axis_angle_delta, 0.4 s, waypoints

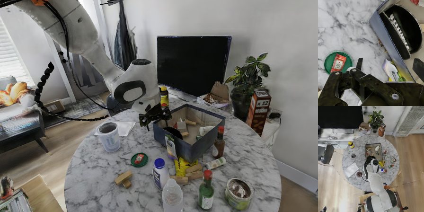R 595 -3 150, 20 6 -98, 73 -67 11, 88. Camera 158 -406 587, 66 58 -47, 62 -78 -8

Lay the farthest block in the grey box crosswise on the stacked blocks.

position: 18.9 -2.7 -3.2; rotation: 0.51 -0.44 -0.74 35.2
